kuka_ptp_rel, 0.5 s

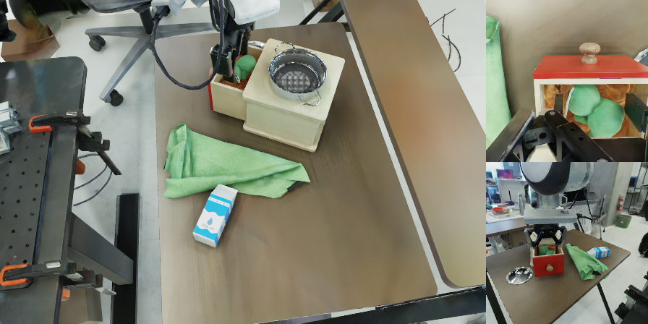R joints 23 45 -3 -96 1 141 45, 630 241 95, 0 0 -100, 41 91 -1, 66. Camera 613 -237 624, 3 46 -89, 100 -6 0

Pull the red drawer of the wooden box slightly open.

PTP_REL {A1 1.14, A2 -2.30, A3 0.37, A4 -4.52, A5 -0.52, A6 2.21, A7 1.71}
GRIP(66.0)
